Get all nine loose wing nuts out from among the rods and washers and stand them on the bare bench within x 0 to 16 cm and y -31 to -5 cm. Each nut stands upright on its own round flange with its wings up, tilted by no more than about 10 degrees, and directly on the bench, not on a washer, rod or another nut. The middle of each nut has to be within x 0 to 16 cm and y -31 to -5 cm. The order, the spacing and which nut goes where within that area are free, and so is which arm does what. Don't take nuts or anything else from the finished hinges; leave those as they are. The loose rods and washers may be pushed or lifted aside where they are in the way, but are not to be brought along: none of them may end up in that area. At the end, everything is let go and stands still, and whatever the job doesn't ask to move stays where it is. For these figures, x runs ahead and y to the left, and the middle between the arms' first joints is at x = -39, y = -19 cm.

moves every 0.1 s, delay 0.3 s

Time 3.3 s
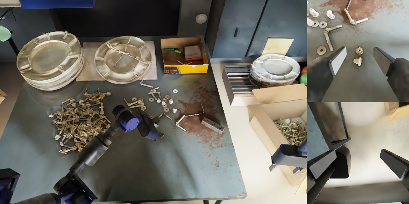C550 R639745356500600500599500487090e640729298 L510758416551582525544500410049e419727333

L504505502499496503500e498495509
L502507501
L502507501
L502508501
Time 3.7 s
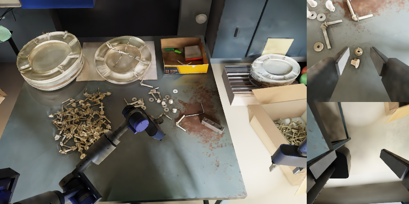C550 R639745356500600500599500487090e640729298 L512760416542587526553500415041e424725335

L502508501
L502508501e493499504
L502507501e491499505
L501508501
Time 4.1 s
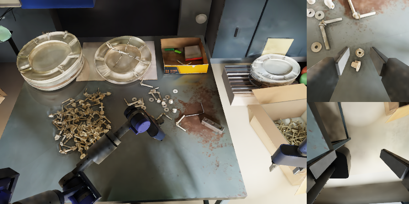C550 R639745356500600500599500487090e640729298 L513763418541587527554500416041e423724336

L501506501
L501505500
L501504500
L501504501
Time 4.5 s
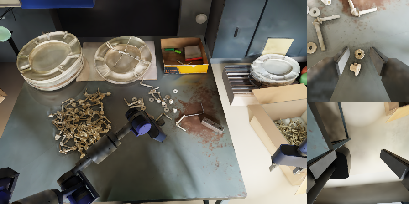C550 R639745356500600500599500487090e640729298 L514766418541587527554501416041e422724337

L501502501e494499504
L500501500e493499504
hold
hold
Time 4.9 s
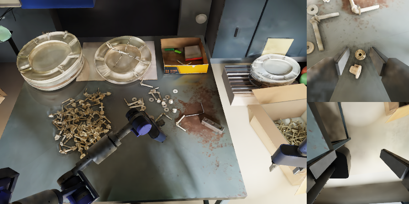C550 R639745356500600500599500487090e640729298 L514768418541587527554500416041e422724337

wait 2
L500500500500500500495
L500500500500500500495
L500500500500500500493
L501500500500500500493
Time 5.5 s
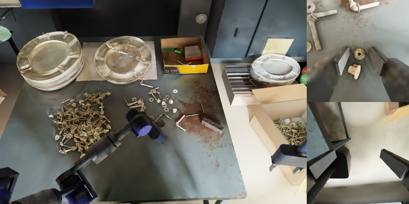C550 R639745356500600500599500487090e640729298 L514769418541587526553500416040e420724338

L500500500500500500493
L500500500500500500493
L500500500500500500493
L500500500500500500493
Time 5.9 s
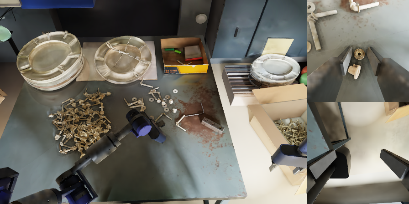C550 R639745356500600500599500487090e640729298 L514769418541587526554500416030e420724338

L500500500500500500493
L500500500500500500493
L500500500500500500493
L500500500500500500495
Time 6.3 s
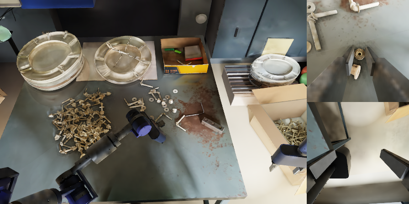C550 R639745356500600500599500487090e640729298 L514769418541587526554500416021e420724338

L500500500500500500495
L500498500500500500507
L500496499
L499490500
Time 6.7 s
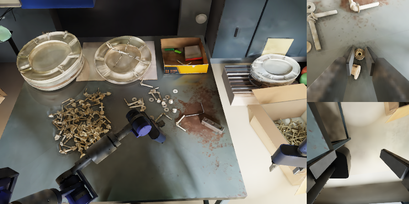C550 R639745356500600500599500487090e640729298 L514769418541587526554500416020e420724338

L499486500
L499486500
L499487499
L500490500
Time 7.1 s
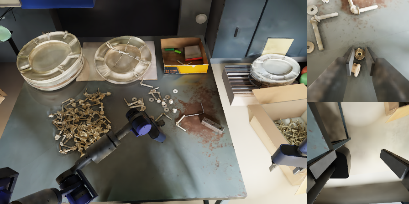C550 R639745356500600500599500487090e640729298 L514766418541587526553500415021e421723338

L500495500
L500498500e495499503
Le495499503
hold
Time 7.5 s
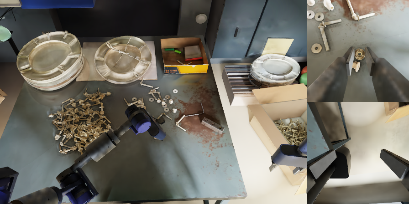C550 R639745356500600500599500487090e640729298 L513761417541587526553501415021e421722340

hold
hold
L500500496
L499500493
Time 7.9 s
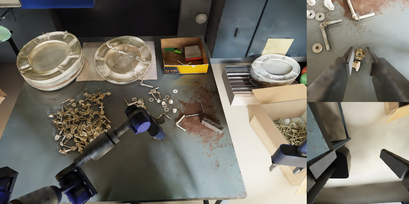C550 R639745356500600500599500487090e640729298 L513761417541587526554500416021e420722340

L499500481499497501500
L499502468499496502500
L500504464499497502500
L499506464498496502500
L499510475499497501500
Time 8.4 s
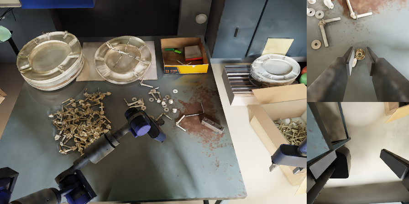C550 R639745356500600500599500487090e640729298 L513760412540588527556500417021e420724337

L500515488e492505494
L500514495e491501500
L499512499
L500508500
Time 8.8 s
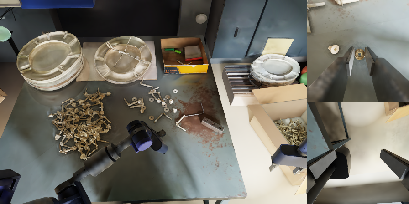C550 R639745356500600500599500487090e640729298 L513763400537589527560500420021e420728330

L500505500
L500503500
hold
hold
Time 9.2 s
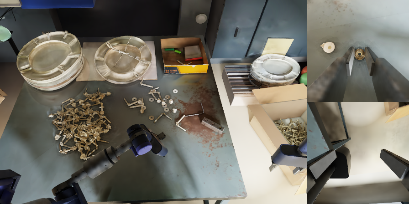C550 R639745356500600500599500487090e640729298 L513767399537589528560500420021e417729329

hold
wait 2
L500500500500500500519
L500500500500500500519
L500500500500500500506
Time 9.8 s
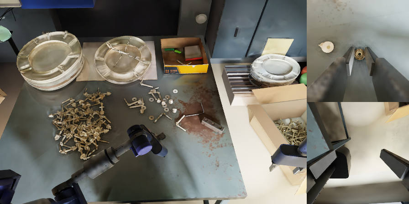C550 R639745356500600500599500487090e640729298 L513768399537589528560500420021e417729329

hold
hold
hold
L499497499
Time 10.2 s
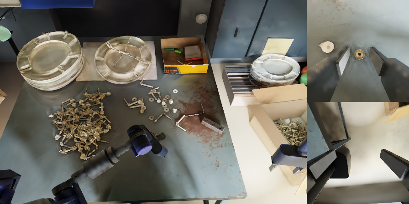C550 R639745356500600500599500487090e640729298 L513768399537589528560500420040e417729329

L499494499
L497487498
L496480497
L496483502500509502500
L495489506500517504500e493487527
L493491513500528505500
L491494518499539506500
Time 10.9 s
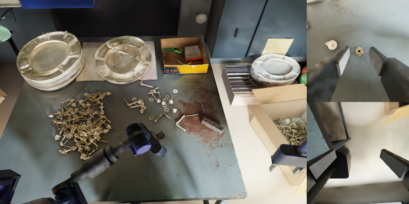C550 R639745356500600500599500487090e640729298 L512763398537589526557501418040e417728331

L490493521500543503500
L491492522500545501500
L490493522500545498500
L490493521499544495500
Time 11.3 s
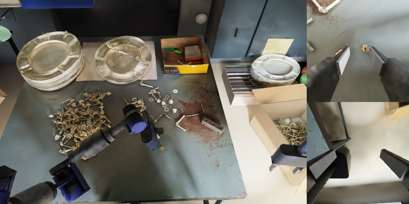C550 R639745356500600500599500487090e640729298 L509760402538592507510503401040e414718347

L493493518499540493500
L494494517499537491500
L498500511499524493500
L500508505499511496500
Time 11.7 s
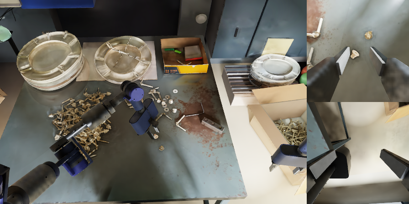C550 R639745356500600500599500487090e640729298 L504758411538590480444505418040e416702363

L503507501500505498500
L502505499
L501502499
hold
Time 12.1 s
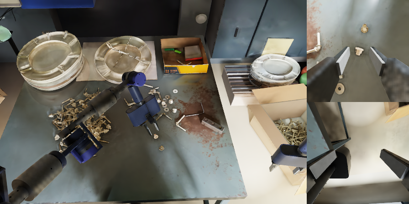C550 R639745356500600500599500487090e640729298 L502760414537587466421510440040e425690369

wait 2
L501503500
L502505499
L503505499
L503506499
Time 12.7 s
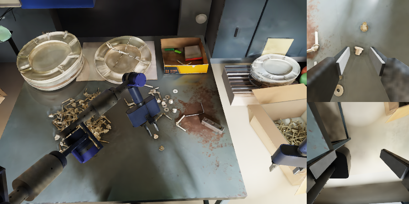C550 R639745356500600500599500487090e640729298 L503761414537587467421511440040e425690369

L503506499
L503505499
L503506499
L502509498
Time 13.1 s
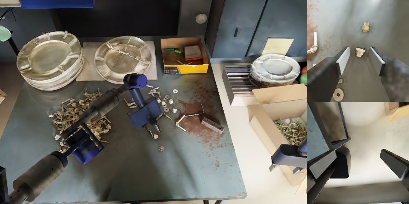C550 R639745356500600500599500487090e640729298 L505763414537586466421511440040e427690369

L501505499
L501504499
L501505499
L501504499
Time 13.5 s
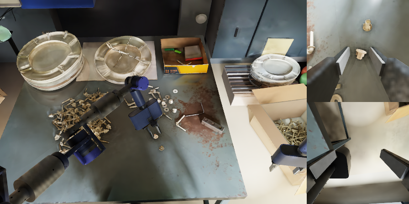C550 R639745356500600500599500487090e640729298 L505766413537586466421511440040e428690368

L501503500
L501502500
L500501500
hold
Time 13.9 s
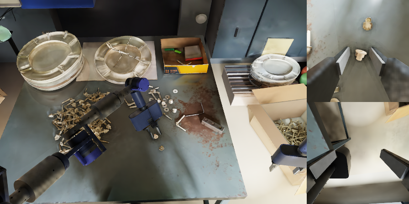C550 R639745356500600500599500487090e640729298 L506767413537586466421511440040e429691368

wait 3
L500500500500500500495
L500500500500500500495
L500500500500500500493
L501500500500500500493
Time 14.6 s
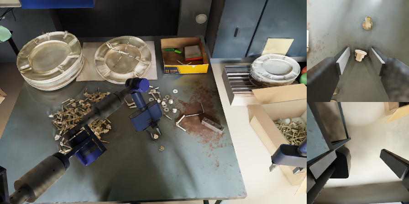C550 R639745356500600500599500487090e640729298 L506768413537586466421511440038e429691368

L500500500500500500493
L500500500500500500493
L500500500500500500493
L500500500500500500493
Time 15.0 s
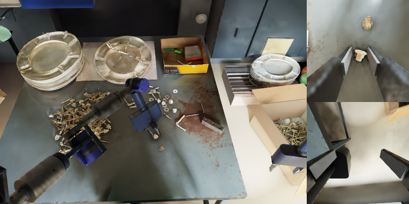C550 R639745356500600500599500487090e640729298 L506768413537586466421511440029e429691368

L500501499500500500493
L500500500500500500495
L500500500500500500495
L500498500500500500507
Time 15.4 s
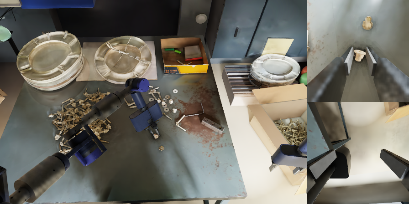C550 R639745356500600500599500487090e640729298 L506768413537586466421511440024e429691368

L500496500
L499490501
L499486501
L499486501
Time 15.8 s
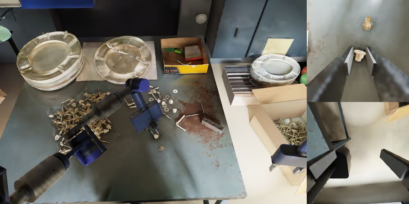C550 R639745356500600500599500487090e640729298 L506768412537586466421511440024e429691368

L499487501
L499491501
L500495500
hold
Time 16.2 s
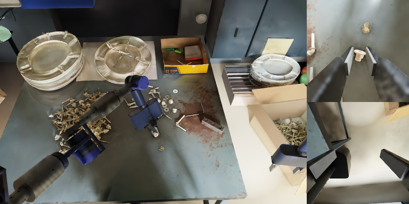C550 R639745356500600500599500487090e640729298 L505763412537587466421510440024e428690368

hold
hold
hold
L500500499503502499500
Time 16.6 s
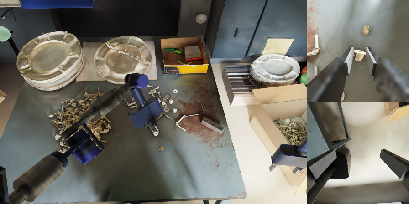C550 R639745356500600500599500487090e640729298 L505761413537587466421510440024e426691368

L499499498505503498500
L497498495515510494500
L495498491525516490500
L494497487533520489500
L491500486538523491500
L490504484539523496500
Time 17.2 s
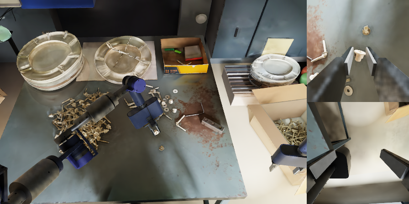C550 R639745356500600500599500487090e640729298 L506758412541589477416526452024e417698365

L490505484540523499500
L491506485541522503500
L490507486541520506500
L492506486539519509500e470515467
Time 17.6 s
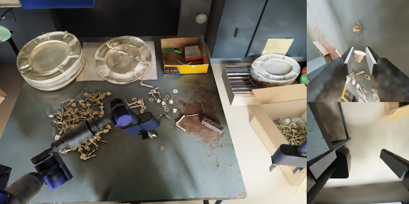C550 R639745356500600500599500487090e640729298 L503758406549586514413548506024e394714352

L492507486537516511500e477514468
L495512489526510509500
L497517493516506506500
L498516497507503503500
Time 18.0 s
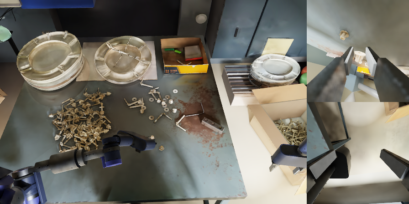C550 R639745356500600500599500487090e640729298 L499760402550572549419519555024e379720339

L499515499
L500511500
L500506499
L500503499
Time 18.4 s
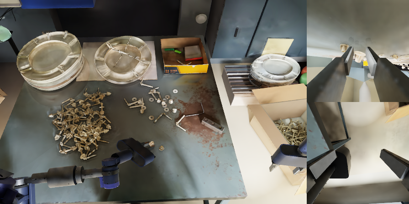C550 R639745356500600500599500487090e640729298 L498766399550564559423501564024e375723332

L500502500
hold
hold
hold
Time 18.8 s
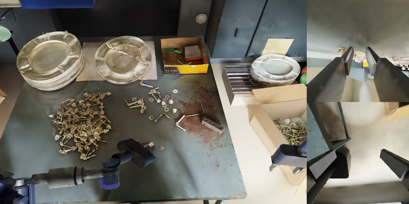C550 R639745356500600500599500487090e640729298 L498768399549564559423501564024e375724332

hold
L500500500500500500540
L500500500500500500540
L500500500500500500540
L500501500500500500526
L500500500500500500511
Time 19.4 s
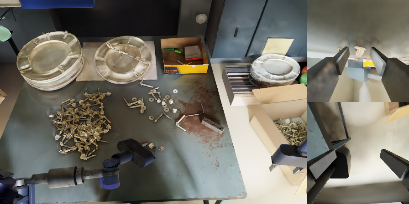C550 R639745356500600500599500487090e640729298 L498768399549564559423501564052e375724332

hold
hold
hold
hold
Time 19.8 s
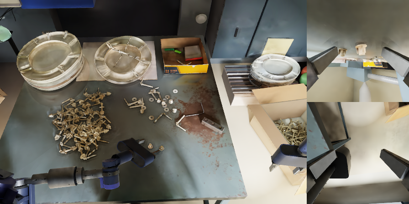C550 R639745356500600500599500487090e640729298 L498768399550564559423501564088e375724332

L500498499
L499496498
L496489496
L495482494
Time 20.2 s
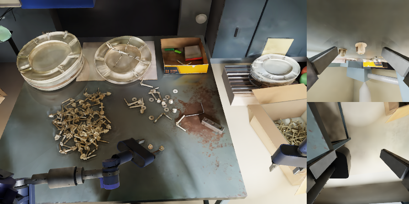C550 R639745356500600500599500487090e640729298 L498768399549564559423501564088e375724332

L497482499503504504500
L499484506507507508500
L503485519512513517500
L508486528517520525500
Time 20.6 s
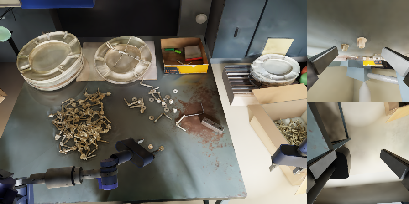C550 R639745356500600500599500487090e640729298 L497763397549564559424499565088e374722333

L511484535519524528500
L510484537519525530500
L510484537519525531500
L510485537518525531500e527415566
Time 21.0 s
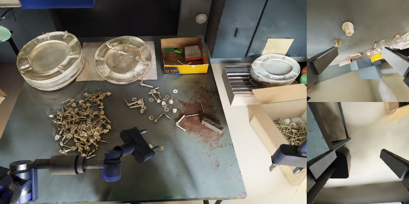C550 R639745356500600500599500487090e640729298 L499757405545566560448465578088e378712348

L510486538517526532500e541370577
L507485543518526533500
L508481545517526533500
L512483540515527533500e608366495
